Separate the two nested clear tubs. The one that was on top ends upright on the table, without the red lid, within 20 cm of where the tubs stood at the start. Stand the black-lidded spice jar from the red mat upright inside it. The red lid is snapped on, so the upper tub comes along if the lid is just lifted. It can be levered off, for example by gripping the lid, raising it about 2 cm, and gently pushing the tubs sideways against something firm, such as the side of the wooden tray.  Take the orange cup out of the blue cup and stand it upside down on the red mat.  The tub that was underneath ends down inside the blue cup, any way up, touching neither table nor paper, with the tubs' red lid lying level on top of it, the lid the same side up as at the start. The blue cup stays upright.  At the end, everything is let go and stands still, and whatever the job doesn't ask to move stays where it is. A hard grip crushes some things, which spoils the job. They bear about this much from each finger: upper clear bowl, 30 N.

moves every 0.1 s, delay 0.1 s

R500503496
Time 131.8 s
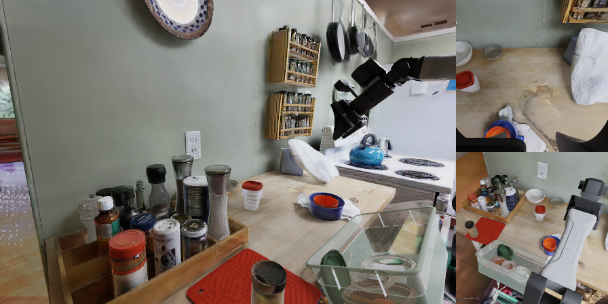C511 R598523431453568556576499565073

R500506493501499501500
R500515489500498501500
R499527485499497499500
R498538482497496497500
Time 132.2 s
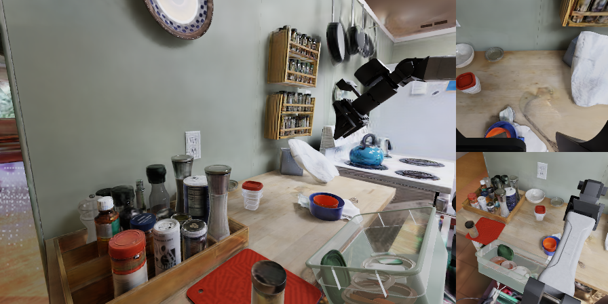C511 R598523430451566557576499566073

R496544482496496497500
R498539485497497498500
R498531488499498499500
R497528488500498500500
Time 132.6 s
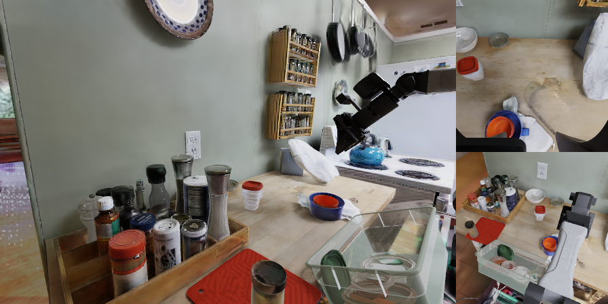C511 R597535424450569552572499569073

R497530486500497500500
R497542481498496499485
R498552478497496498485
R497555476497496497478
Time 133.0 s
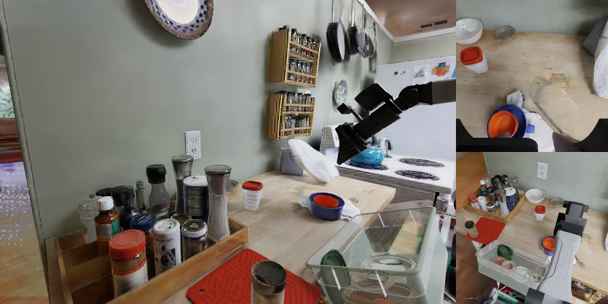C511 R596543419448569550568499573057

R497553477497496498491
R497538484499498499470
R497527490500499501489
R498513496501501502488
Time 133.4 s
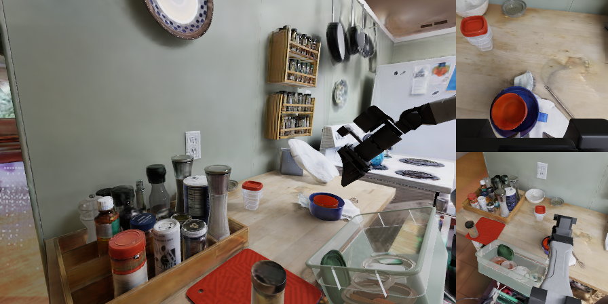C511 R596558412448573544564499577033

R499508498501501502509
R501507498
R503508497
R504511496498501498500
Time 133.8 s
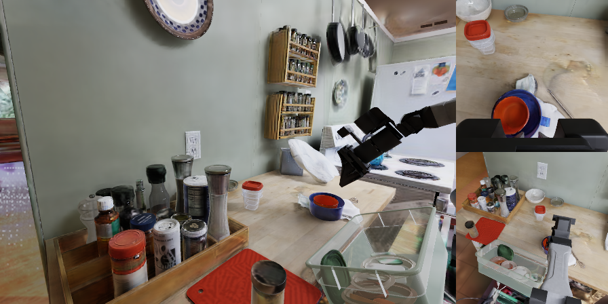C511 R594559412445570545563499577021

R506512496498502497500
R505511496498501497500
R504507497
R502504499
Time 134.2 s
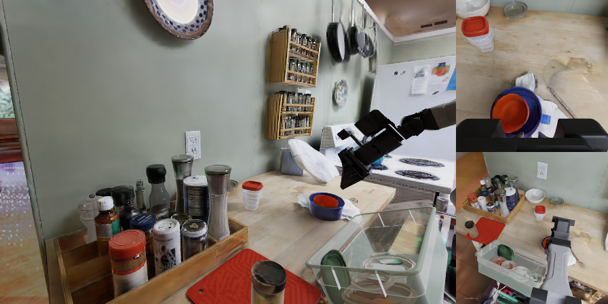C511 R595561411446571545564499577021

R501502500
R501502499
R501502499
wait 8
R498501501500500500500
R496502502500500501500
R489503506501500503500
R483502510503500505500
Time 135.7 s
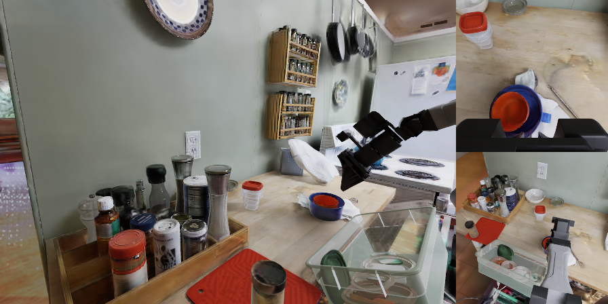C511 R595562411447573545564499577021

R475501515505500508500
R469500518507501510500
R469500519507501510500
R471501518506501509500
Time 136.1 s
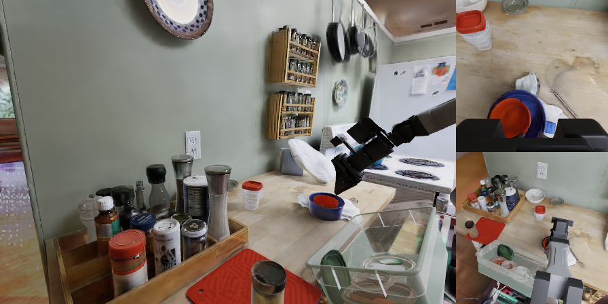C511 R591566413447572545564500577021

R479502515505501507500
R484505512503501505500
R490508508501501502500
R493511505500500500500
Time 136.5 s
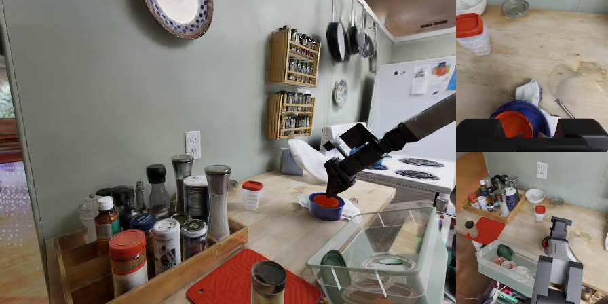C511 R586571416445570546564500577021

R496510504499500499500
R496508503500500499500
R496504503
R495501504501500501500
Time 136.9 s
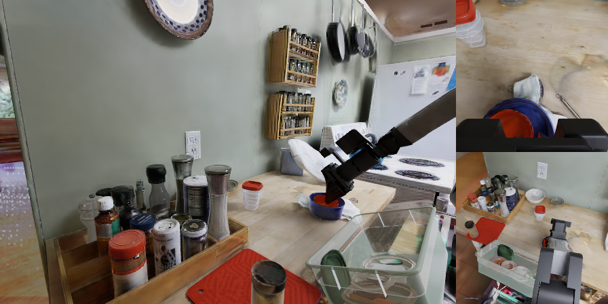C511 R586576416448573544564499577021

R495499504
R495498504
R495497504
R495496504
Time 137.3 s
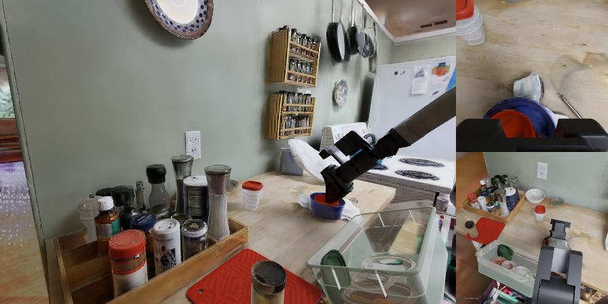C511 R586577416449574544564499577021

R495496504
R495496504
R496496504
R496496504
R497497503
R498498502
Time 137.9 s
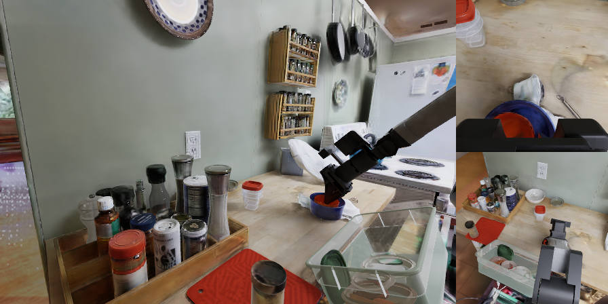C511 R585576416448573544564499577021

R499498502
R499498501
R500498501
R500498501
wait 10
R500499500500500500479
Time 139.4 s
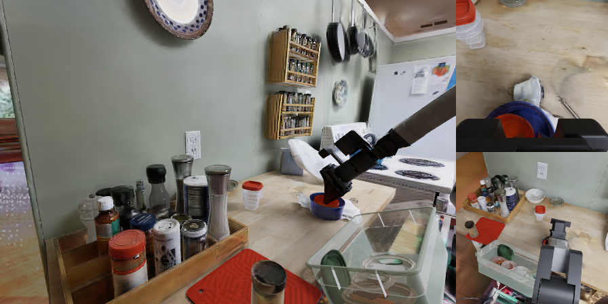C511 R585576417447572545564500577021

R500499500500500500479
R500500500500500500492
hold
hold
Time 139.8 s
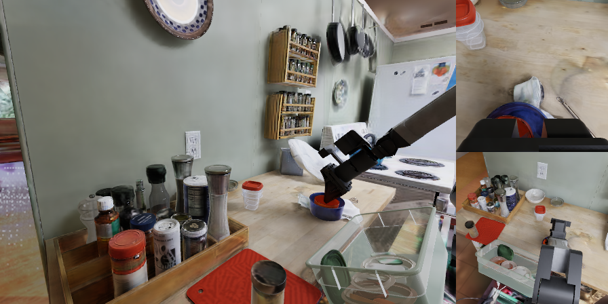C511 R585576417447572545564499577004

hold
R500495501501500502496
R500490503502500503496
R499480503504500506496
R498472503505500508496
R500465503507500510496
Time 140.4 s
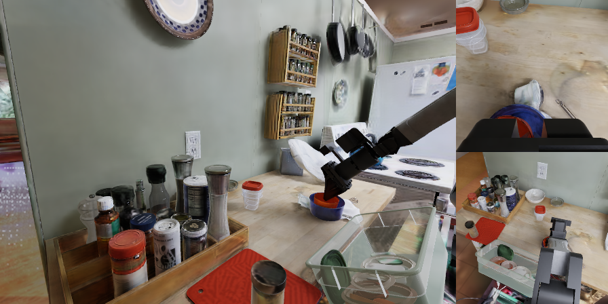C511 R584572417445569546564500577004

R502462503507500511496
R504463502507500511496
R506468500506499509496
R501476495504498506496
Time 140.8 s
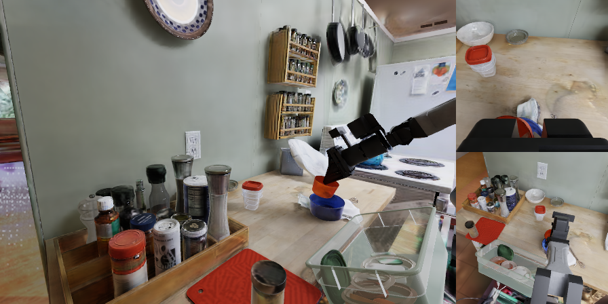C511 R583558419437556554565501576004

R497483490503496503496
R488493485500492499496
R480496482498488495496
R472502480496483489496
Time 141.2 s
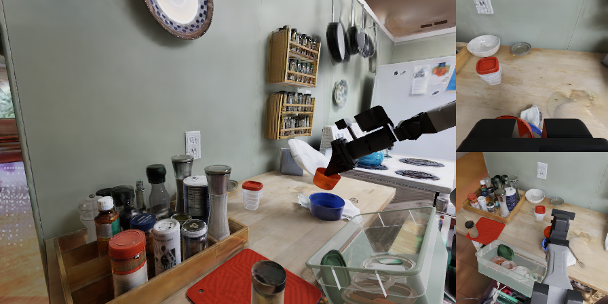C511 R582551417433551553563501578004

R469513478493479483496
R472522476492475476496
R479528475491473472496
R485527475493471469496
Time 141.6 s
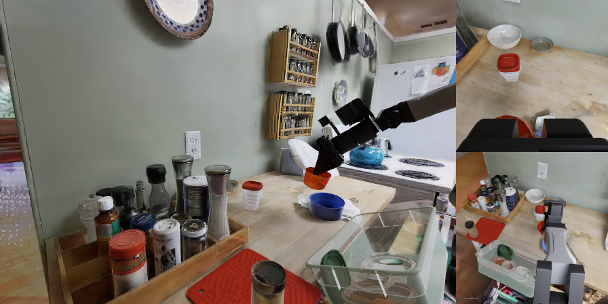C511 R571551413432563538546497589004

R489525475494470468496
R493523476496470467496
R497522478498470466497
R501522479500471465496
